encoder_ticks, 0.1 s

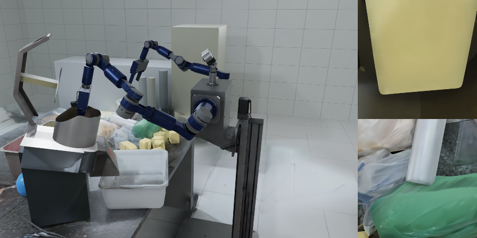R joints 8 77 123 -14 -32 84 -12, 744 -487 443, 43 -7 -90, -17 -99 0, 86. L joints -38 58 13 -57 -101 105 -50, 592 477 465, 22 12 -97, 46 -89 -1, 84. Torso joints 682. Base. Head 13 37. Camera -233 1670 985, 26 -90 -34, -96 -28 0
2140,2922,3452,1890,1683,3004,1916,86,1610,2712,2200,1401,895,3246,1483,84,682,0,0,2048,2195,2469

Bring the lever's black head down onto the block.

2140,2922,3452,1890,1683,3004,1916,86,1551,2708,2183,1339,918,3263,1437,84,682,0,0,2048,2194,2467
